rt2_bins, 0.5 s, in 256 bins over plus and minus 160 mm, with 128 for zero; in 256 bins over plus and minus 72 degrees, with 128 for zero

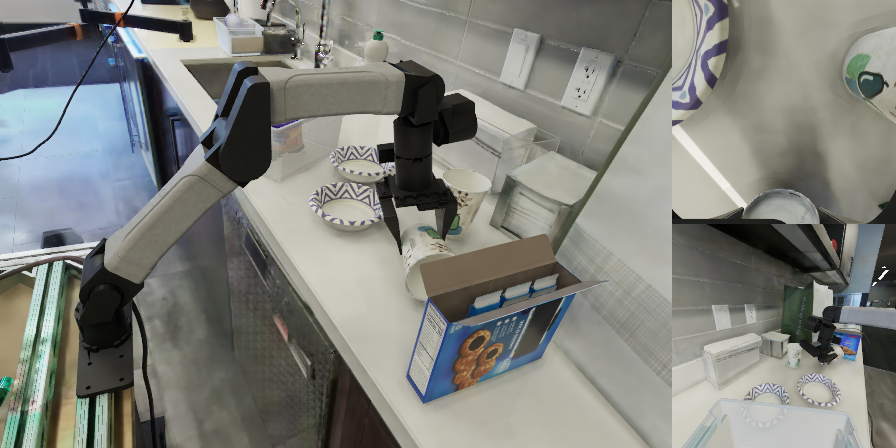R 480 -66 52, 18 -9 -98, 93 -31 20, 63. Camera 111 -522 463, 35 75 -56, 92 -37 9

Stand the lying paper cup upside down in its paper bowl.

0 137 141 199 134 97 124 40
